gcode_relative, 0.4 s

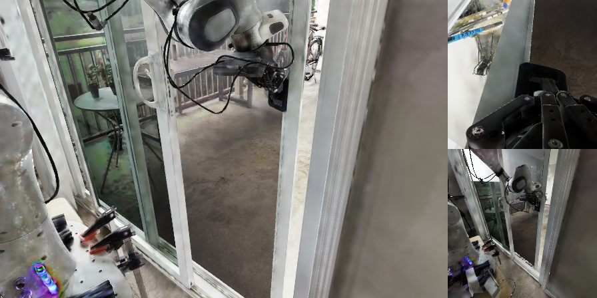R 630 -74 268, 51 -4 -86, -11 99 -11, 2. Camera 13 -566 508, 58 67 -46, 74 -67 -3

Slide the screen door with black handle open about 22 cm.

G91 G1 X-7.3 Y62.5 Z1.2 A3.1 B0.8 C0.0 S2.0
